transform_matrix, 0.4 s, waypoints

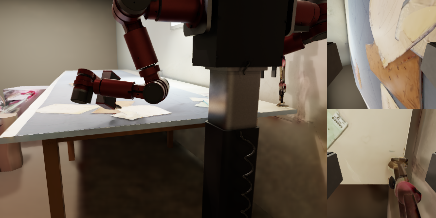R 298 -434 169, -3 -3 -100, 3 -100 3, 78. L 316 405 84, 70 -54 -47, -37 29 -88, 78. Camera -811 572 273, 92 -32 -21, -32 -95 0
right matrix: 0.999 0.034 -0.026 0.298 0.033 -0.999 -0.035 -0.434 -0.027 0.034 -0.999 0.169; gripper: 0.078
left matrix: -0.616 -0.369 0.696 0.316 -0.788 0.291 -0.543 0.405 -0.002 -0.883 -0.470 0.084; gripper: 0.078

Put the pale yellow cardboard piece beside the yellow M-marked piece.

right gripper: 0.077
left matrix: -0.616 -0.369 0.696 0.315 -0.788 0.291 -0.543 0.405 -0.002 -0.883 -0.470 0.077
